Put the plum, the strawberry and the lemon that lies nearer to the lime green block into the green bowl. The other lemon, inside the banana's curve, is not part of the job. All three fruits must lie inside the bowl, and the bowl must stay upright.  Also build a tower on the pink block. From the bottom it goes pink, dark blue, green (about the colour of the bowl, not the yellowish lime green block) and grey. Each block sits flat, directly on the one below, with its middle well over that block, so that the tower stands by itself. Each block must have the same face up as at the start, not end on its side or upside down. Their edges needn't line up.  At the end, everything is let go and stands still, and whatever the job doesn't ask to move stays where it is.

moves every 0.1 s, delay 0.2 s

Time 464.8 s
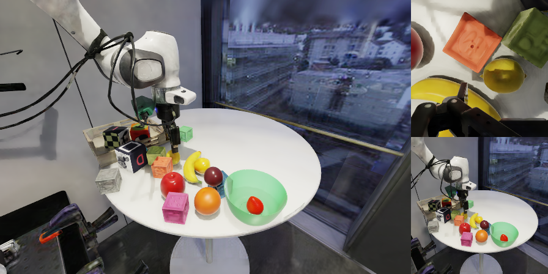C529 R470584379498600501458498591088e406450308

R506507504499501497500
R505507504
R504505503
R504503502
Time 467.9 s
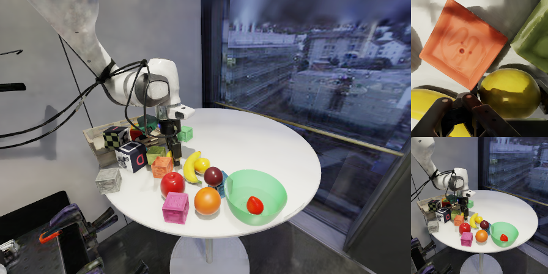C529 R471600380503599489459512590063e412457318

R500500502502500499460
R500501501501500499460
hold
R498501499
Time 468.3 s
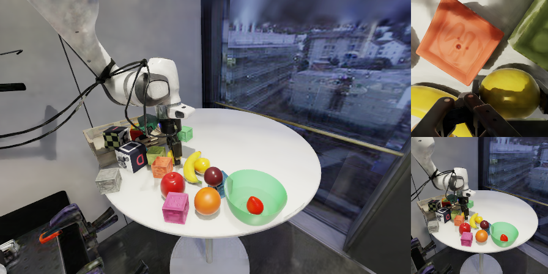C529 R472599381504599490459511591063e412457318

R498501498
R499501499
R499485499
R499470499
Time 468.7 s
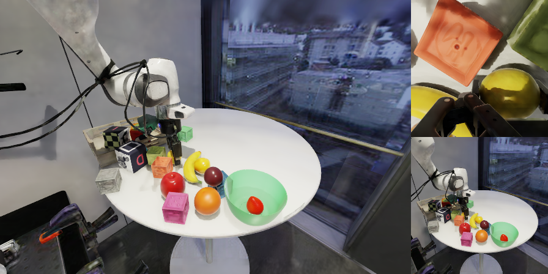C529 R472600381504599490460511591063e412457318

R499451499
R498436497
R496446496
R495461496
R494480496
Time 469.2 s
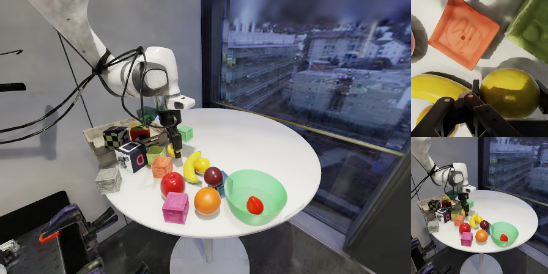C529 R473590382506599491460511591063e409454315

R493492495499499503490
R493497495499499503490
R493496496499499503490
R495495497499499503490
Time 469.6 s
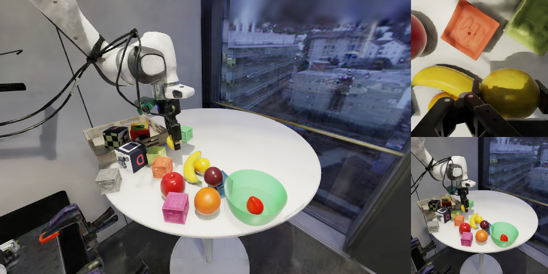C529 R473584381507599491461511591063e406451311

R496494499
R497495501
R499496502
R500498502
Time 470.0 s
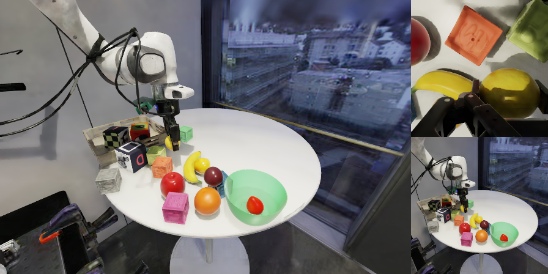C529 R472583380505599490460511591063e406451311

hold
hold
hold
R502501501
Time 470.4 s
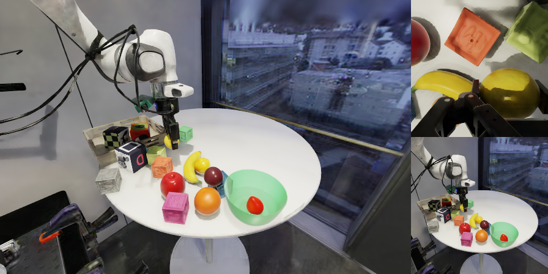C529 R471582380504599490459511591063e406451310

R502501501
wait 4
R506493495
R511484490
R519479481
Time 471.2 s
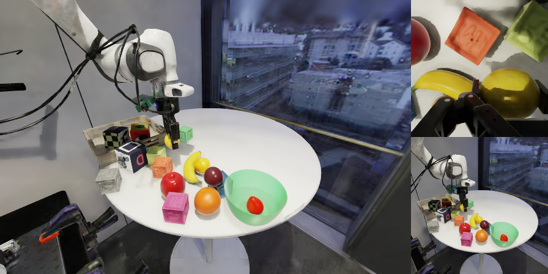C529 R471582380504599490460510591062e406451310

R524477474
R528479468502501500490
R529482465503502500490
R528486464503502501490
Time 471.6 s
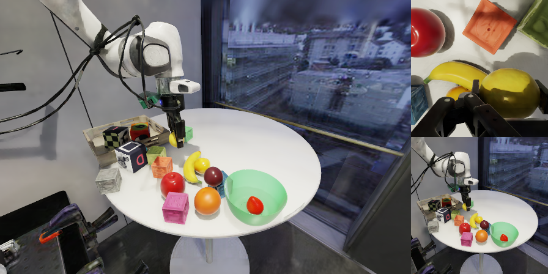C529 R477578376504599490460511591062e406450308

R527489464
R526490464502501500490
R526490465502501500490
R527490466
